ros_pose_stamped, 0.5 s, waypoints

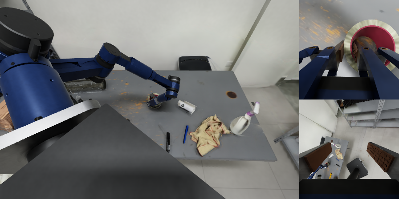R 254 -503 769, 59 2 -81, -51 -76 -39, 75. L 478 449 43, 13 56 -82, 97 -23 0, 18. Base. Head 40 51. Camera 6 39 871, 47 41 -78, 65 -76 -1
right_pose: {position: {x: 0.2538, y: -0.5027, z: 0.7687}, orientation: {x: -0.894, y: 0.324, z: -0.288, w: 0.114}}
right_gripper: {position: 0.0754}
left_pose: {position: {x: 0.4777, y: 0.4490, z: 0.0432}, orientation: {x: -0.747, y: -0.591, z: -0.236, w: 0.189}}
left_gripper: {position: 0.0184}
base: {forward: 0.0000, left: 0.0000, turn_left: 0.000}
head: {pan: 0.699, tilt: 0.899}

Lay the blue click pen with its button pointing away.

right_pose: {position: {x: 0.2538, y: -0.5029, z: 0.7688}, orientation: {x: -0.894, y: 0.324, z: -0.287, w: 0.114}}
left_pose: {position: {x: 0.4771, y: 0.4469, z: 0.0425}, orientation: {x: -0.749, y: -0.591, z: -0.236, w: 0.185}}
left_gripper: {position: 0.0341}
base: {forward: 0.0000, left: 0.0000, turn_left: 0.001}
head: {pan: 0.697, tilt: 0.900}
